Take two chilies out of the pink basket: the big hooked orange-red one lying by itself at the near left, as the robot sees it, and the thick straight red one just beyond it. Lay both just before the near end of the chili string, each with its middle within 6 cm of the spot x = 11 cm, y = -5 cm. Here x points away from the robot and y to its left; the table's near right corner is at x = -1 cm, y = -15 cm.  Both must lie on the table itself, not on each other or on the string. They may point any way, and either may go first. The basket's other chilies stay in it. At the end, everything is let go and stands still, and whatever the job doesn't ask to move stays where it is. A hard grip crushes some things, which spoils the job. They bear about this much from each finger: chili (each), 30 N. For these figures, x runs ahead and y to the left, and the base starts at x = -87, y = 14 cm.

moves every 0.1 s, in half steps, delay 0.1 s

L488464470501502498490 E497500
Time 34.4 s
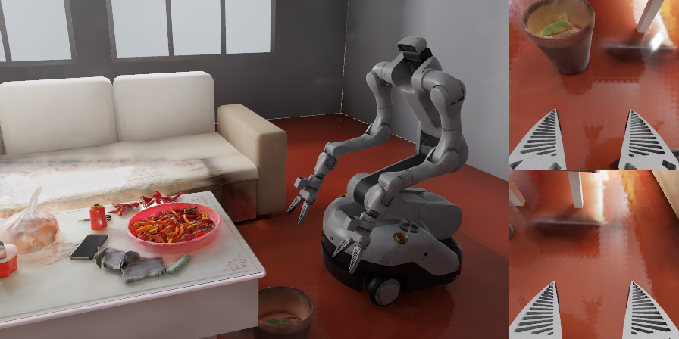C519 R547751776455587481463501593119e668647808 L596755669456589485464498593119e709647702 E500533

L476428440501502496490
L466406419499502497485
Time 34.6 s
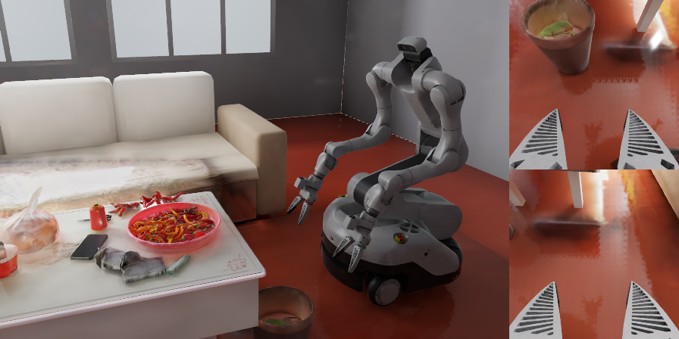C519 R547751776455587481463501593119e668647808 L595751666457589486464497593111e708647699 E500533

L463404422501504498491
L466406421501504496486
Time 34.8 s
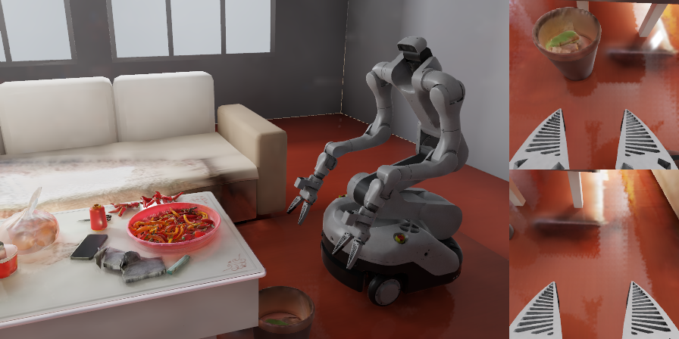C519 R547751776455587481463501593119e668647808 L592742658458590487465497594101e704646694 E500533

L465404416500502496491
L462404418497504501485
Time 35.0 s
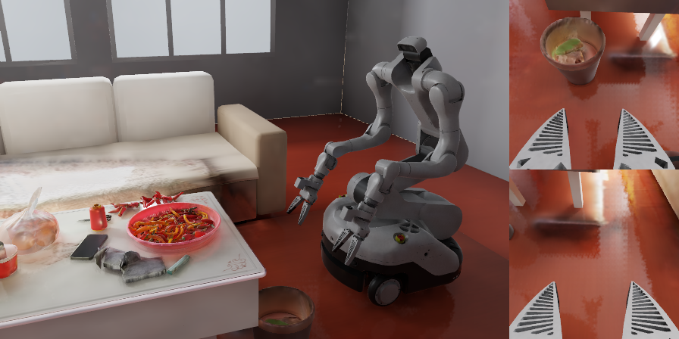C519 R547751776455587481463501593119e668647808 L589734651460591488466497594091e700645686 E500533

L475438448498502499490
L482440444498500493500e487414352
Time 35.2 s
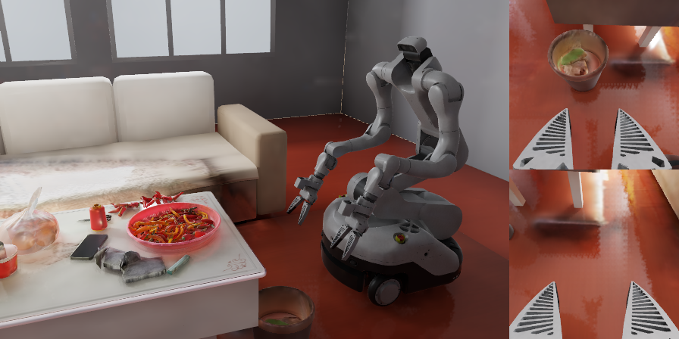C519 R547751776455587481463501593119e668647808 L585725645457590489468497595079e698642679 E500533

L486424424500500489491e471384333
L479392392498502489491e457360330
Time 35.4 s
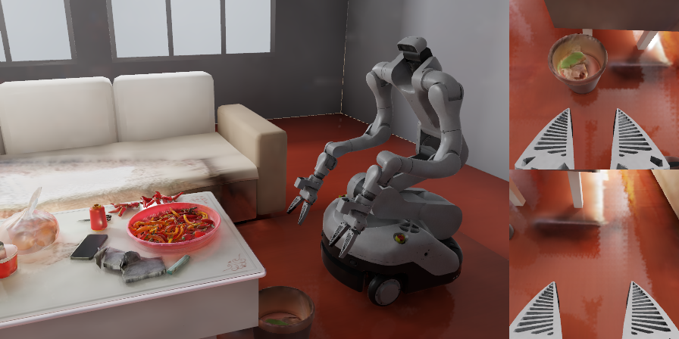C519 R547751776455587481463501593119e668647808 L583723644458590490468496595074e697638670 E500533

L474370371497500490485e445342339
L480390383496498492491e460368378
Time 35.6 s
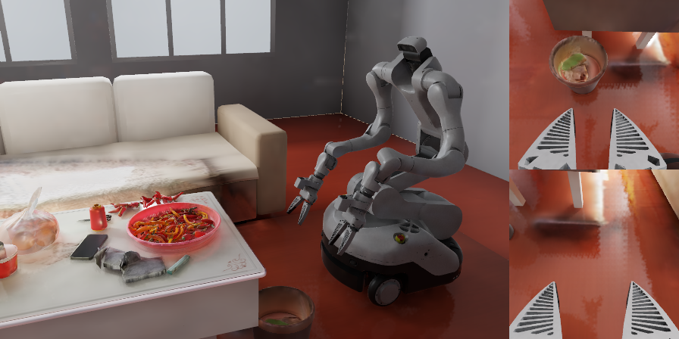C519 R547751776455587481463501593119e668647808 L581717641460592492470495595064e694629659 E500533

L478388376494498493500e458376405
L472390381493498497491
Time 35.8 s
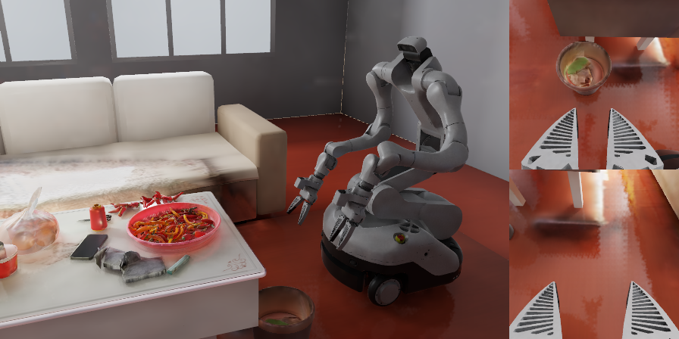C519 R547751776455587481463501593119e668647808 L580708631463593493470496595056e690618648 E500533

L466396404496502499490
L465396410499502497485e450376451
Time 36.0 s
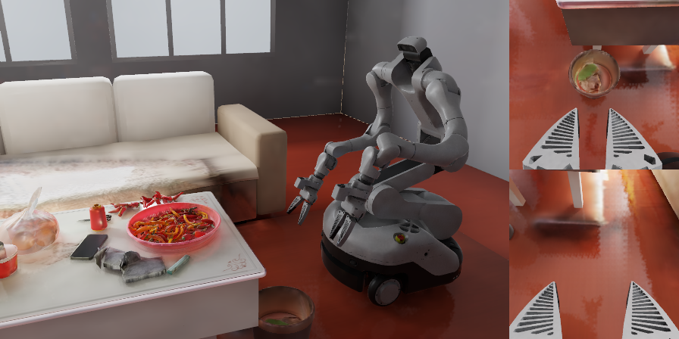C519 R547751776455587481463501593119e668647808 L577699622465593492471497596048e685607642 E500533

L465390406499500497491e446368461
L468414426
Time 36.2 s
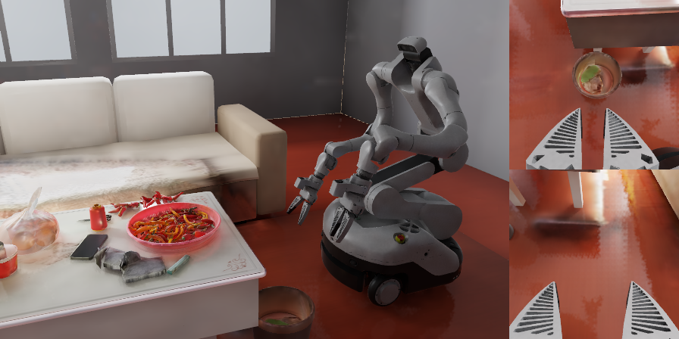C519 R547751776455587481463501593119e668647808 L576692616468594493473497596038e680596638 E500533

L475446459497496507500
L492488493
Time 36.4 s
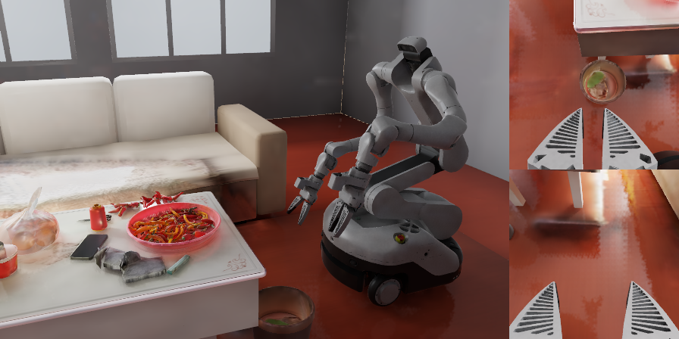C519 R547751776455587481463501593119e668647808 L572684609466594492471498596035e677589636 E500533

hold
hold
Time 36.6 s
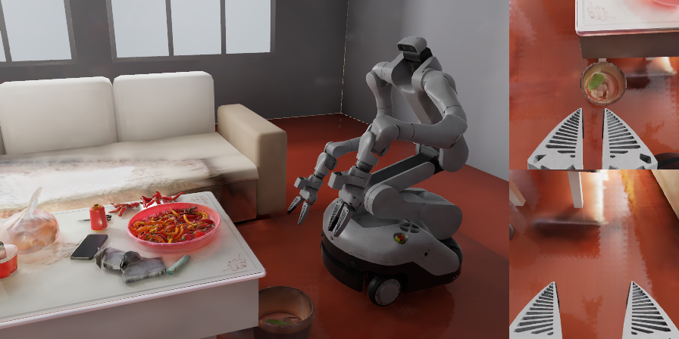C519 R547751776455587481463501593119e668647808 L572683609466594492471498596035e678588636 E500533

hold
B504497500
B508494500
B512492500
B516490500
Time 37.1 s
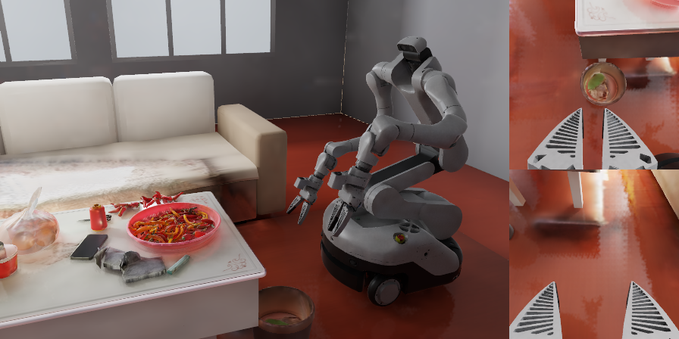C519 R547751776455587481463501593119e667647808 L572683609466594492471498596035e677588636 E500533

B518489500
B519488500
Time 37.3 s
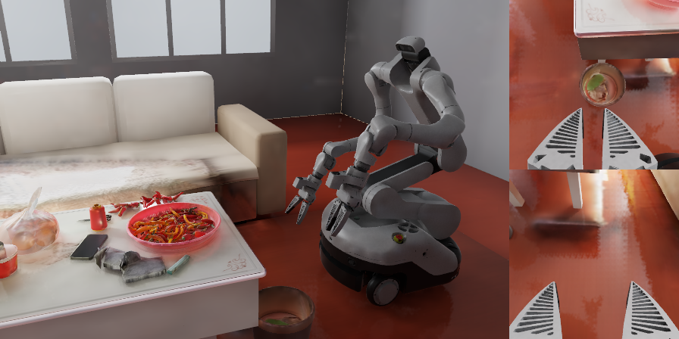C519 R545751776455587481463501593119e665647809 L570683609466594492471498596035e675588636 E500533

B520488500
B520487500
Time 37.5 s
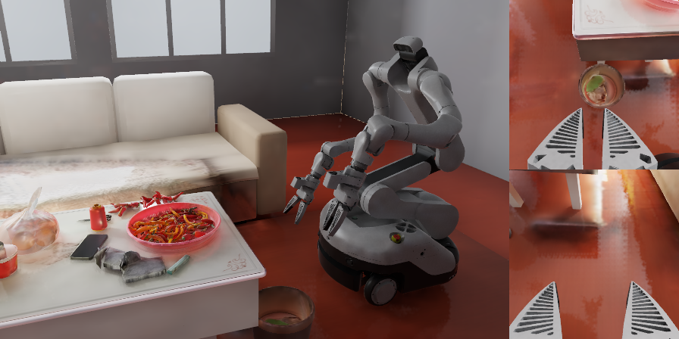C519 R543751777455587481463501593119e663647809 L567683610466594492471498596035e673588637 E500533

B520487500
B520487500
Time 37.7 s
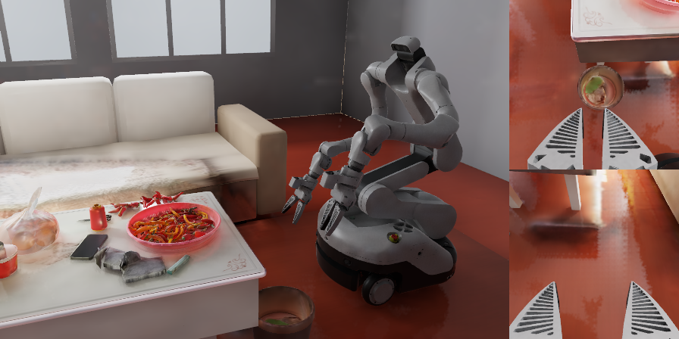C519 R540751777455587481463501593119e660647810 L565683610466594492471498596035e670588637 E500533

B519488500
B519488500
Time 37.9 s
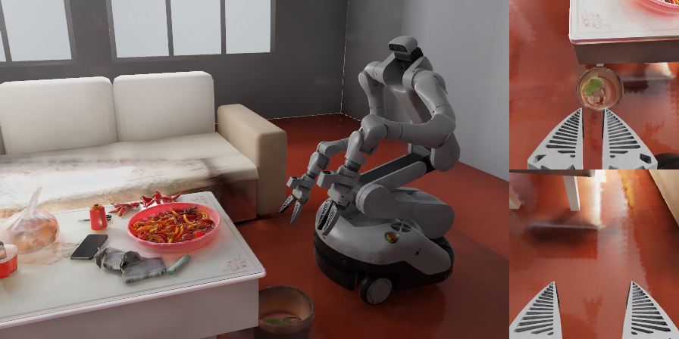C519 R537751778455587481463501593119e658647810 L562683611466594492471498596035e668588638 E500533

B519488500
B519488500
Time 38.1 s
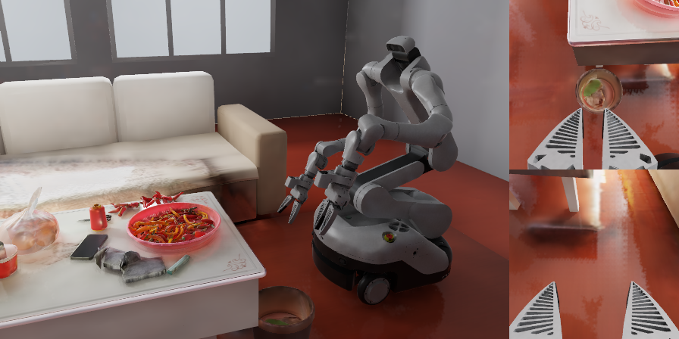C519 R535751778455587481463501593119e655647811 L560683611466594492471498596035e665588638 E500533

B519488500
B520488500
